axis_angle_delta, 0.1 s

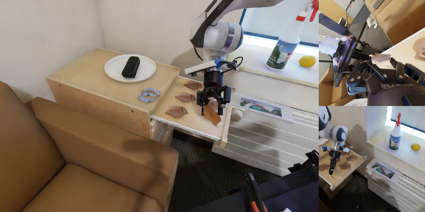R 446 102 25, -73 26 -63, 67 39 -63, 73. Camera 45 432 492, 70 -21 -68, -24 -97 5

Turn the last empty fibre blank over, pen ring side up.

position: -0.1 0.2 -0.1; rotation: 0.99 0.00 0.13 15.7; gripper: 5.7
